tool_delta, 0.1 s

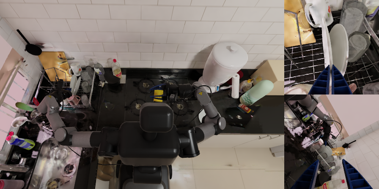R 75 849 476, -99 11 -2, -10 -85 52, 46. L -569 1109 646, 15 62 77, 98 -2 -17, 3. Camera 1271, 1 88 48, 100 -2 0

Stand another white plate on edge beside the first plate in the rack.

R500500500500500500501 L495501503500499501497
